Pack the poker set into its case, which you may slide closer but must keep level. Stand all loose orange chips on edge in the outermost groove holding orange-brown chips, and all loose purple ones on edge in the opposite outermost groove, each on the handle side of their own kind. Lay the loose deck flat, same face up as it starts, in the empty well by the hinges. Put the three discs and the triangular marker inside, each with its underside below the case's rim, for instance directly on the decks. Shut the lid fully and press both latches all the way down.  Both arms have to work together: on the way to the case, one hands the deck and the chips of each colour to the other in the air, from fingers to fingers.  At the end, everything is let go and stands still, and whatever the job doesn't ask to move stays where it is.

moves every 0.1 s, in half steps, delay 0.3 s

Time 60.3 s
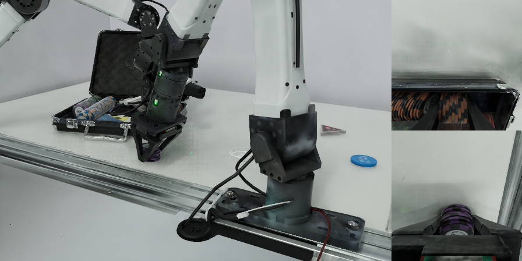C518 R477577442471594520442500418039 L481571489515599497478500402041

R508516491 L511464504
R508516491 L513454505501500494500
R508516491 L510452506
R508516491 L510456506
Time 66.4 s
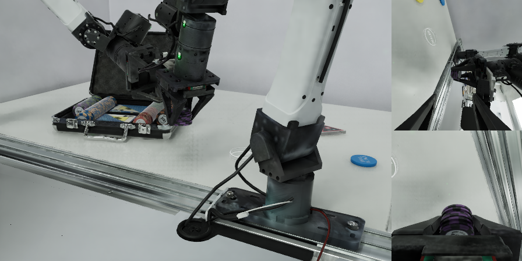C518 R493554433482596523420499440039 L482543454558528423504405468062

R497498505 L500508454465504492500
R498502503 L495512463473502494500
R498502503 L494520469479502500500
R498502503 L493524475486502501500
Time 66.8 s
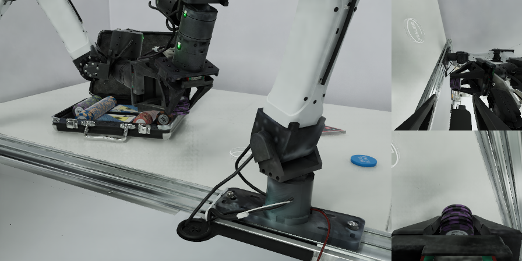C518 R492550435479594528419499441039 L486544447560507420499400490062

R498502503 L493528480491502504500
R498502503 L495534481494500506500
R498502503 L497538480496500507500
R496502503 L502540471496500507500
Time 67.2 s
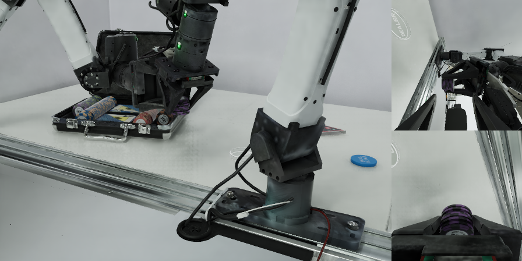C518 R492550435479594528419499441039 L486542445559500419496400497062

L509540464496500507500
L515540458496502507500
L519538458496500507500
L520536465496500507500
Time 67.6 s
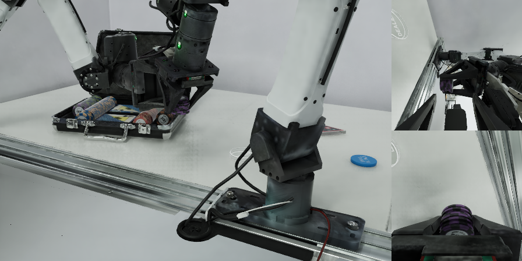C518 R492550435479593528419499441039 L486542443559500419496400497062

L517538470495498509500
L515540474497500510500
L513542473497500510500
L514540467497500510500
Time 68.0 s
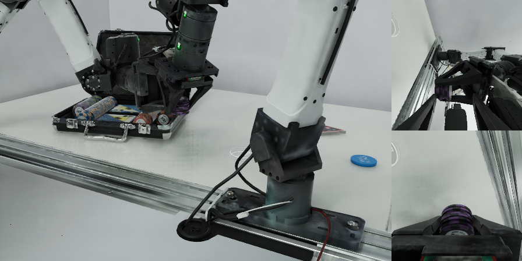C518 R492550435479594528419499441039 L489541439559498419494400498062

L516538463497500510500
R496498503 L512538463497502510500
R494496503 L507536463498502508500
R496498500 L501532469497502505500
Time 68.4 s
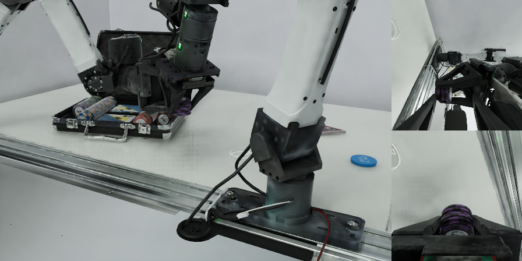C518 R493550435481594527418500442039 L490542439560499420495400498062

L503534483497500505500
R500502496 L502534488497500505500
R500502496 L501534489497500505500
R500502496 L500532488497500505500
